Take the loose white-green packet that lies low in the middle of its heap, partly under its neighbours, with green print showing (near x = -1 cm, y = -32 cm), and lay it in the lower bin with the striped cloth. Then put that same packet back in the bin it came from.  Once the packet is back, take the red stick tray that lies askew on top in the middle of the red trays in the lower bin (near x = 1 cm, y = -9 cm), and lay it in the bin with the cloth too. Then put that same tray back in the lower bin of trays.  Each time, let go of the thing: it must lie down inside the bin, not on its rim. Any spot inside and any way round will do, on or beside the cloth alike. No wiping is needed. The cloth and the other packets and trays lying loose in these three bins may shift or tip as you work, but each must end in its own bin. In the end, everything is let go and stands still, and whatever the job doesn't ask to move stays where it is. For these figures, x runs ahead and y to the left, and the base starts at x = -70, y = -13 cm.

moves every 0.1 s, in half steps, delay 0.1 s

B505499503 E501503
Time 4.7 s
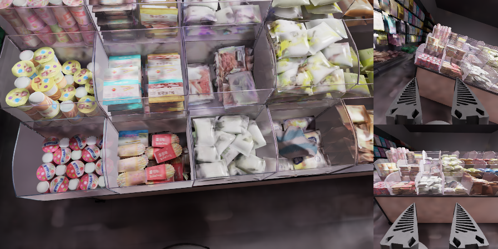C567 R569680198493537593600498508119e561639034 L435679184488536593593470523119e470638024 E500536

B510499503
B515498504
B519498505
B521497505
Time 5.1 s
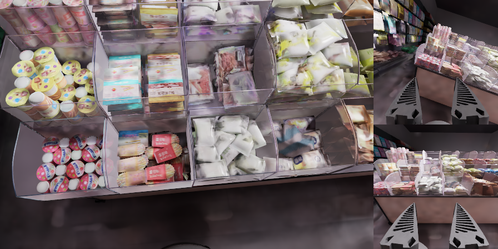C567 R569680199493537593600498508119e561638036 L435679186488536593593470523119e470638025 E500536

B521496505
B522496504
B522496504
B522496505
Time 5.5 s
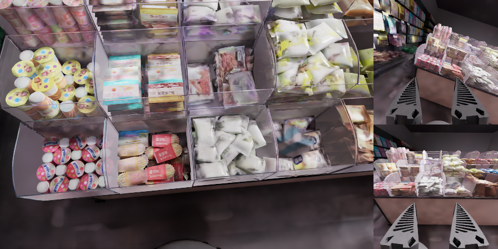C567 R568680205492537593600498509119e562638041 L434679190487536593592470524119e471638030 E500536

B522496505
B522495505
B521495505
B521495505
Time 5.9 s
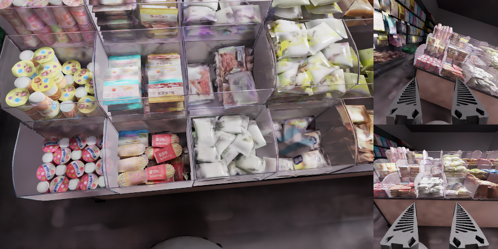C567 R568680210491537592599498510119e563638047 L434679194486536592592470525119e472638035 E500536

B521495505
B522496505
B522496504
B522496505
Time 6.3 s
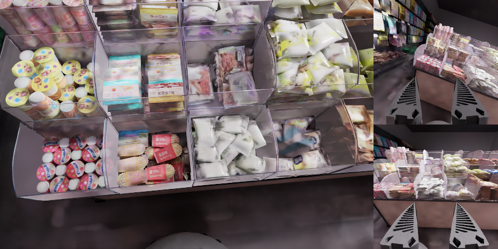C567 R567680216491537592599498511119e564638053 L433679199485536592592470526119e473638039 E500536

B522496505
B522495505
B522495505
B522495504
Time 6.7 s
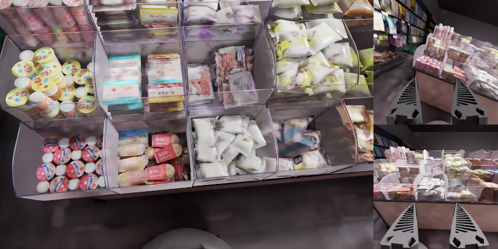C567 R567680222490537592599498512119e565638058 L433679203485536592592470527119e474638044 E500536

B522496504
B522496505
B521496505
B521495505
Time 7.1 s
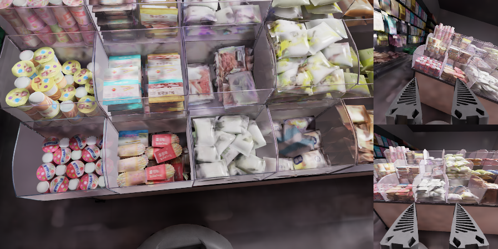C567 R566680227489537592599498513119e566638064 L432679208484536592591470528119e475638049 E500536

B521495505
B522495505
B522495504
B522496504
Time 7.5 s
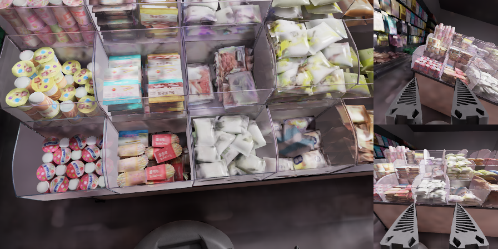C567 R565680233488537592599498514119e567638070 L432679212483536592591470528119e476638054 E500536

B522496505
B522496505
B522496505
B522495505
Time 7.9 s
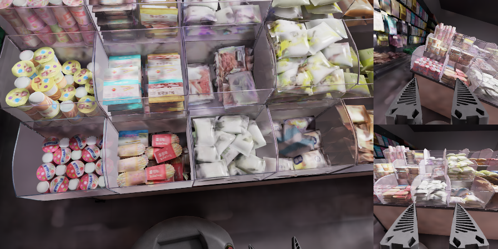C567 R564680239487537592599498515119e567638075 L431679216482536592591470529119e477638059 E500536

B522495505
B521495505
B521495505
B521496505
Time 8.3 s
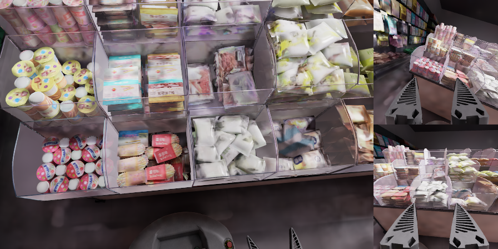C567 R564680244486537592599498515119e568638081 L430679221481536592591470530119e478638064 E500536

B521496504
B522496504
B522495505
B522495505
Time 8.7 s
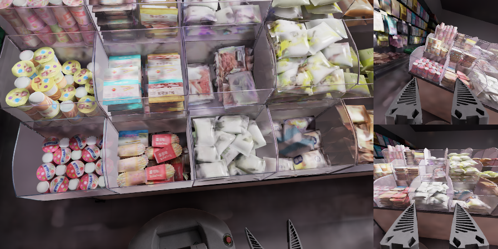C567 R563680250486537592599498516119e568638086 L430679225481536591590470531119e478638068 E500536

B522495505
B522495505
B522496505
B522496505
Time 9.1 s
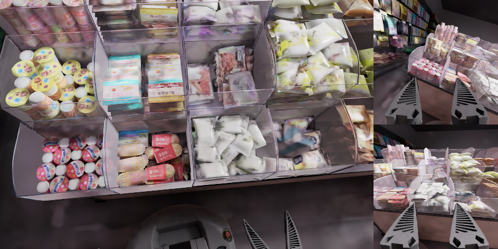C567 R562680256485537592598498517119e569638092 L429679230480536591590470532119e479638073 E500536

B522496505
B521495504
B521495504
B521495504
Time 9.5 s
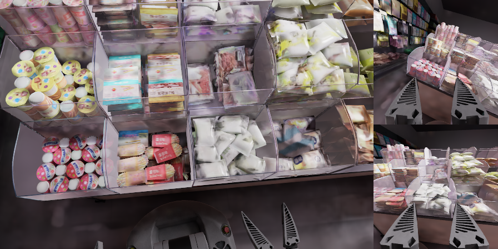C567 R561680261484537591598498518119e569638098 L428679234479536591590470533119e480638078 E500536

B521495505
B522496505
B522496505
B522496505
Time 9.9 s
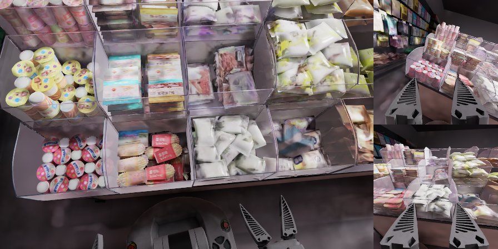C567 R560680267483537591598498519119e570638103 L428679238478536591589470533119e480638083 E500536

B517496503
B512497502
B507497501
hold
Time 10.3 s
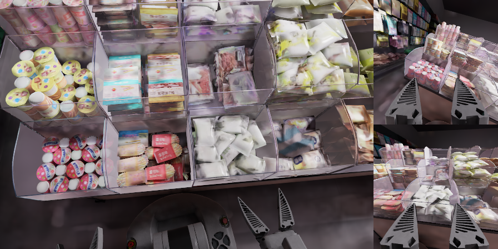C567 R559680271483537591598498520119e570639108 L427679242478536591589470534119e481638087 E500536

hold
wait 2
R496500507496488491500
R493502515492476480500
R485494523493470478492
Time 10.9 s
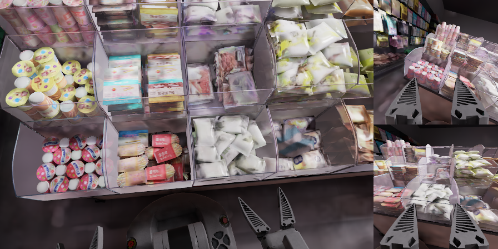C567 R560682272480541589597493525119e574642111 L427679243478536591589470534119e481638088 E500536

R482490525493470478492
R482490525493470478492
R482490527493468478500
R484490527493468476493
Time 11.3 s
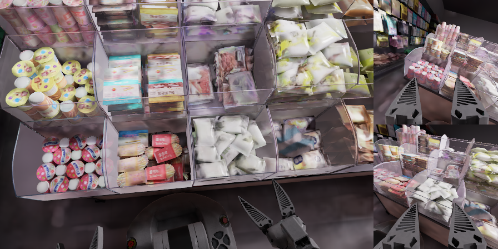C567 R558682275470551580587481545107e590657127 L427679243477536591589470534119e481638088 E500536

R486490526495470476495
R488492524493470476493
R488494524491470475500e603484634
R490492526494470474494e598464630
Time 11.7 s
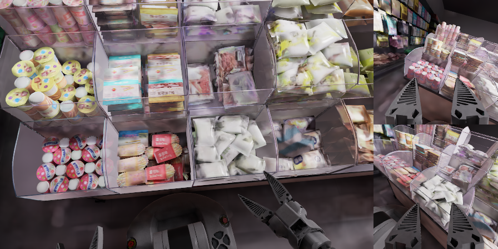C567 R555682279462562569571472564097e609662152 L427679243477536591589470534119e481638088 E500536

R494494525494470474500
R495496523493470476494
R496494526494470474495
R493494523492470474493
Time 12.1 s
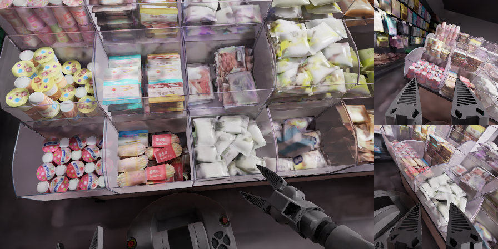C567 R554682283461572557550466579088e625652175 L427679243477536591589470534119e481638088 E500536

R493492523492470474500
R492492525493468476494e534404587
R494494525493468476500e523404579
R495498521492470474493
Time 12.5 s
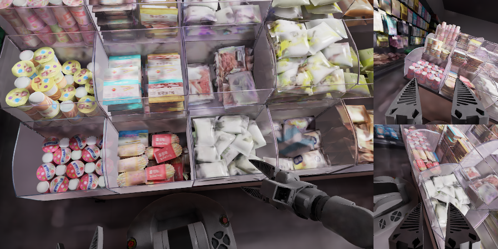C567 R553682287463582543526465590079e633636194 L427679243477536591589470534119e481638088 E500536

R493494521492470474495
R496488528495470474493
R498490528495470474500
R495464548499470475494e466506597
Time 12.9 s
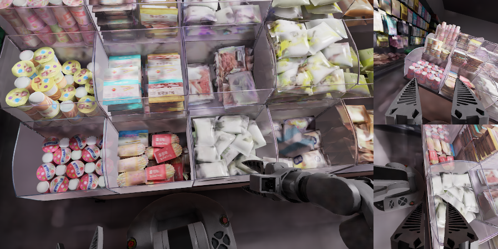C567 R552687286470592527501472596068e633621207 L427679243477536591589470534119e481638088 E500536

R491454557500464473500e455510611
R485452558499458469493e453470621
R481450559498452465495e451424626
R486448561497446458493e447386629
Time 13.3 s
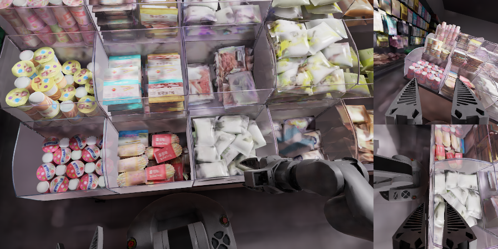C567 R551689288476595519487477597059e630623217 L427679243477536591589470534119e481638088 E500536

R494448564494442454500e438348632
R503450570495436448495e426328637
R515454579495432439500e411310640
R530464593498432436500e400310635
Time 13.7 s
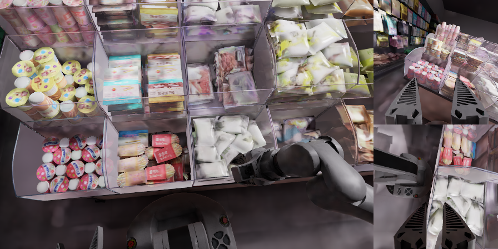C567 R544691290478597509470484594051e624618229 L427679243477536591589470534119e481638088 E500536

R551472604500438434500e396318624
R565474611506446438500e399334604
R567470611508458446500e411362578
R500500500500500500500 B500500500
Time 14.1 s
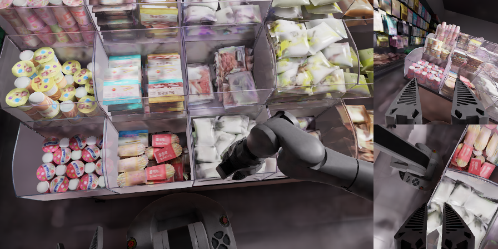C567 R541694292494600498445498584050e614606243 L427679243477536591589470534119e481638088 E500536

R500500500500500500500
R505494497
R503492495
R502494498
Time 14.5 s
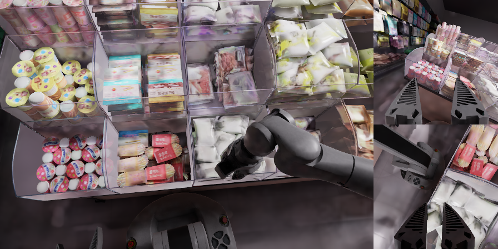C567 R541694292495600498444499583050e613604244 L427679242477536591589470534119e481638087 E500536

R502496502
R502496502
R502496502
R501476506
R500456510
R504458519501496496500
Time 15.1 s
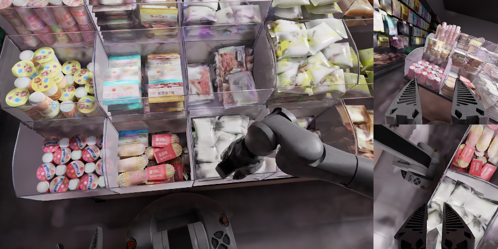C567 R541692292495600497444500583050e613603245 L427679242477536591589470534119e481638087 E500536

R504464530504492493500
R503474533505490489500
R505484534505488487500
R506490536505486487500
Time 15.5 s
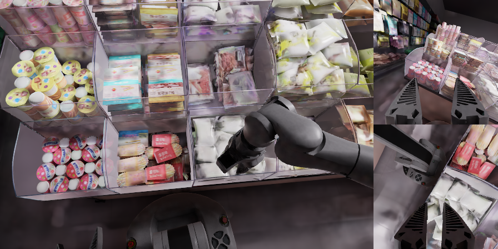C567 R543687296502600498440502580050e609594247 L427679242477536591589470534119e481638087 E500536

R508492537505486487500
R508494535506488485500
R508496535506488485500e461464518
R509508533503490488500
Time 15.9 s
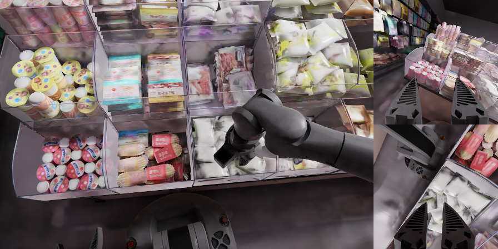C567 R546687302512599501434507575050e603589251 L427679242477536591589470534119e481638087 E500536

R501510531503492495500
R503516521
R505522513e485478505
R504522511e483470504
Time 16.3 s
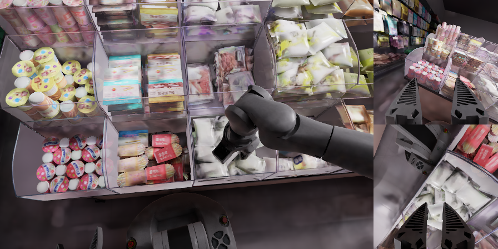C567 R547689306516599503432509572050e599587253 L427679242477536591589470534119e481638087 E500536

R494502517
R497504512
R501510506
R501512506e485476503
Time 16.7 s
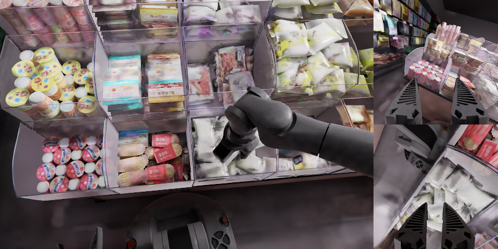C567 R548691308516599504431508572050e597583253 L427679242477536591589470534119e481638087 E500536

R501516506e481470504
R494498515
R494498509
R497500503
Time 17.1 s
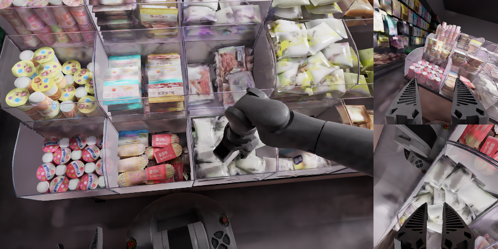C567 R548693309516599504431509572050e595580253 L427679242477536591589470534119e481638087 E500536

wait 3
R495526497500500500494
R492550492500500500494
R494554488498500500504
R496546491498500500507
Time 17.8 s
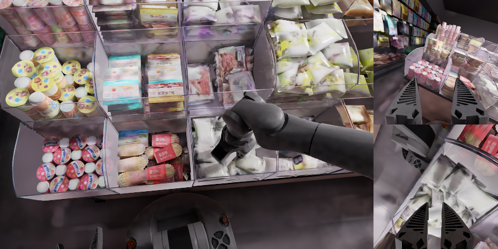C567 R547698309515599504431508572045e593582254 L427679242477536591589470534119e481638087 E500536

R495530505498500500518e479502510
R495518513498500500515e475498511
R495508523500498500522
R498508526500500500516
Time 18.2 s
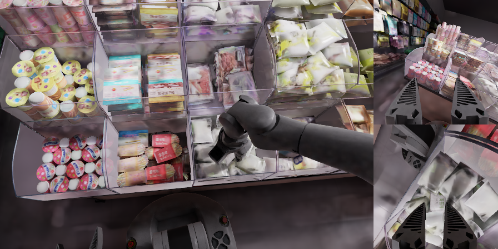C567 R546703310516599503431508572065e590583256 L427679242477536591589470534119e481638087 E500536

R497512520500500498521
R494512515500500500515
R491510512500498500515
R491508510500500500510e478498507
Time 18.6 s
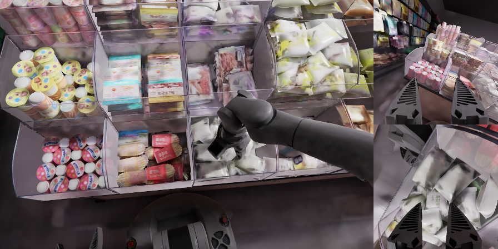C567 R546704314516599503431509572088e588585257 L427679242477536591589470534119e481638087 E500536

R494512501500500500494e485492505
R497512495500498500490
R495514485500498500494
R491514477
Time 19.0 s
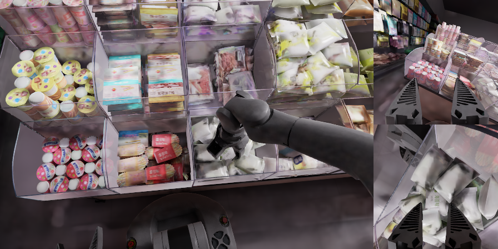C567 R545706314516599504431509572083e586584257 L427679242477536591589470534119e481638087 E500536

R488512479
R487510483
R489512487
R492514492
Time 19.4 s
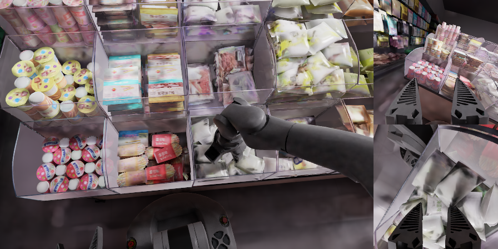C567 R544708311516599504431509572083e586584257 L427679242477536591589470534119e481638087 E500536

R495518495
R497520495
R497520495e491500504
R497520497e491500504
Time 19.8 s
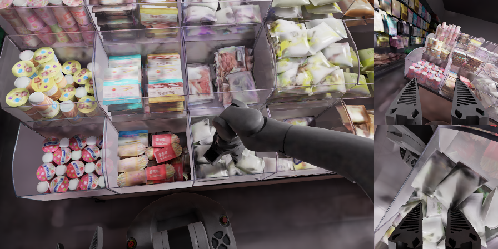C567 R543710310516599504431509572083e585585257 L427679242477536591589470534119e481638087 E500536

R498514498
R496512499
R498512498
R498508498
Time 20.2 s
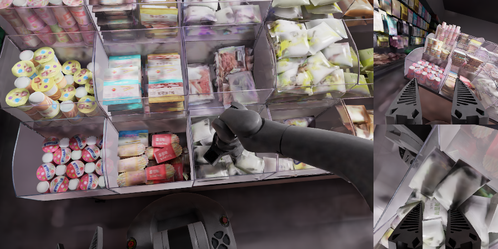C567 R543711310516599504431509572083e584585258 L427679242477536591589470534119e481638087 E500536

R498506498
R498506498
R498506498
R498504498
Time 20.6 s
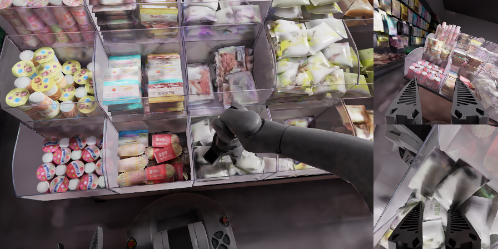C567 R543712310516599504431509572083e584585258 L427679242477536591589470534119e481638087 E500536

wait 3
R500504500
R500506500
R500504500500500500495
R500502502500500500495
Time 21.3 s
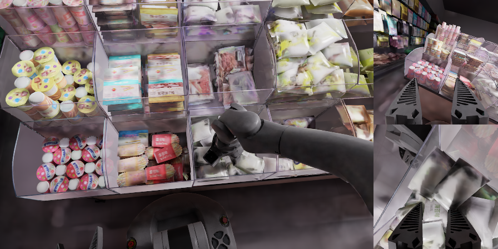C567 R543713310516599503431509572082e584585258 L427679242477536591589470534119e481638087 E500536

R502500502500500500492
R502500500500500500492
R502500500500500500492
R502500500500500500492
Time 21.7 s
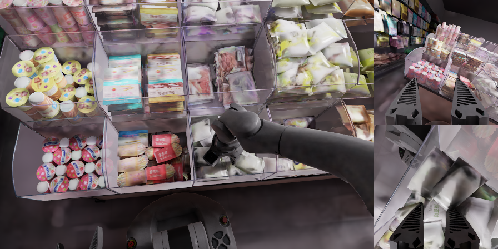C567 R543713310516599504431508572075e584586258 L427679242477536591589470534119e481638087 E500536

R502500500500500500492
R502500500500500500495
R502500502500500500495
R502480502500500500506
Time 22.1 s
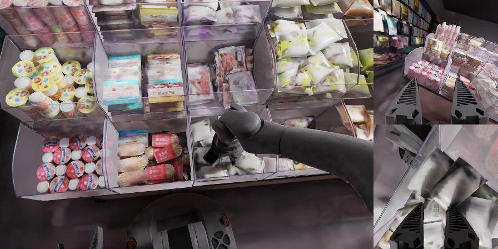C567 R543713310516599503431508572074e585585258 L427679242477536591589470534119e481638087 E500536

R502460502
R506444501
R508440500
R517422498
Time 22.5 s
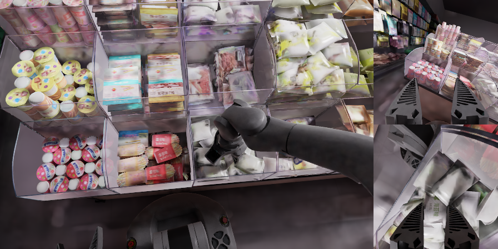C567 R544706310516599504431509572073e587581256 L427679242477536591589470534119e481638087 E500536

R525408497
R529396500
R529394498
R516434500
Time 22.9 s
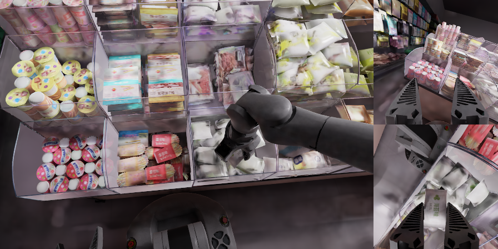C567 R550688309516599503431509572073e592572252 L427679243477536591589470534119e481638087 E500536

R503476503
hold
hold
hold
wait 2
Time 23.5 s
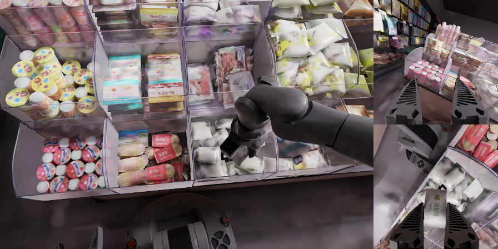C567 R551683309516599504431508572073e595569249 L427679243477536591589470534119e481638087 E500536

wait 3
R519484496500492500500
R541468493502482502500
R563452492503472503500
R574442488505466505500e572466436
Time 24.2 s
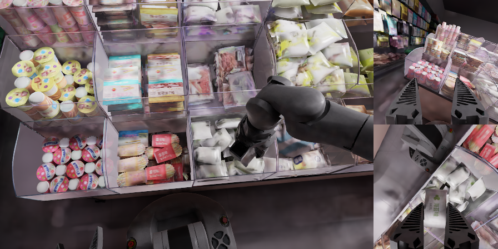C567 R557679307515599505425508566073e600567245 L427679243477536591589470534119e481638088 E500536

R586446493503464505500e575480433
R585450503505462505500
R597472508503466505500
R602486511503468507500
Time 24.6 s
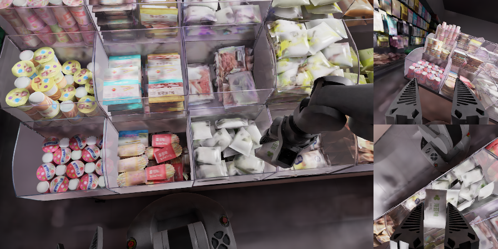C567 R577671306512599509411506544073e614565233 L427679243477536591589470534119e481638088 E500536

R604494511503468505500
R605494509501470504500
R603496509501470504500e532568485
R607500508501468504500e523572497
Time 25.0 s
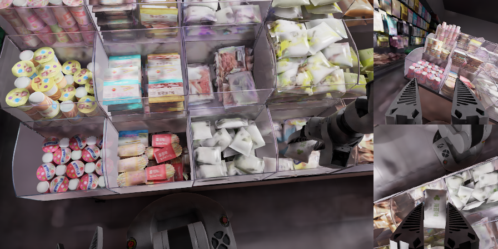C567 R599668308507599513403504522073e623573227 L427679243477536591589470534119e481638088 E500536

R603538497495470505500
R594560493491470504500
R569594485485476503500
R551608491485478503500
